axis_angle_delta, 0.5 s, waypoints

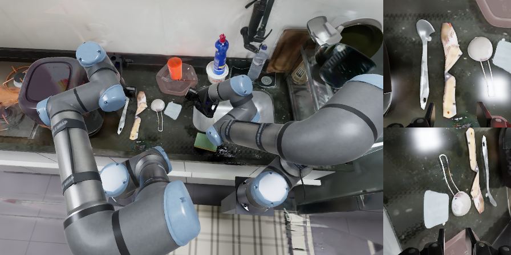R 380 37 150, 17 66 -73, 20 70 68, 28. L 335 297 236, 15 0 -99, -2 -100 0, 53. Camera -125 -11 1005, 40 2 -91, 6 -100 0

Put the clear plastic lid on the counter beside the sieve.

right position: -0.2 -0.2 2.8; rotation: 0.01 -0.64 -0.77 0.4; gripper: 2.8
left position: 0.0 0.0 0.0; rotation: -0.01 -0.66 0.75 0.3; gripper: 5.4
